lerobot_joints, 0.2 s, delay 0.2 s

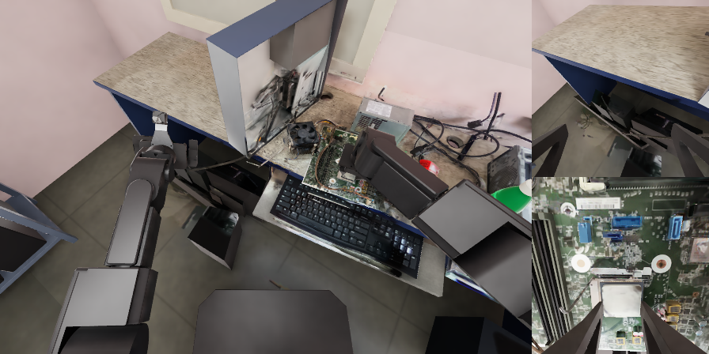R joints -28 21 44 -74 -48 -53 68, 567 -216 23, 14 0 -99, -38 -92 -5, 37. L joints 6 -9 0 86 0 0 -33, 614 277 107, 86 10 -50, 2 -99 -16, 99. Torso joints 34. Base. Camera 217 25 609, 50 0 -87, 0 -100 0
{"right_j1.pos": -28.3, "right_j2.pos": 21.1, "right_j3.pos": 44.1, "right_j4.pos": -73.7, "right_j5.pos": -47.9, "right_j6.pos": -52.9, "right_j7.pos": 67.8, "right_grip.pos": 37, "left_j1.pos": 6.3, "left_j2.pos": -9.2, "left_j3.pos": 0.1, "left_j4.pos": 86.2, "left_j5.pos": -0.1, "left_j6.pos": -0.2, "left_j7.pos": -33.3, "left_grip.pos": 99, "t1.pos": 34.0, "forward.pos": 0.0, "left.pos": 0.0, "turn_left.pos": 0.0}

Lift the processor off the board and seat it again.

{"right_j1.pos": -28.3, "right_j2.pos": 21.0, "right_j3.pos": 44.6, "right_j4.pos": -74.1, "right_j5.pos": -47.4, "right_j6.pos": -53.7, "right_j7.pos": 68.3, "right_grip.pos": 31, "left_j1.pos": 6.3, "left_j2.pos": -9.2, "left_j3.pos": 0.1, "left_j4.pos": 86.2, "left_j5.pos": -0.1, "left_j6.pos": -0.2, "left_j7.pos": -33.3, "left_grip.pos": 99, "t1.pos": 34.0, "forward.pos": 0.0, "left.pos": 0.0, "turn_left.pos": 0.0}
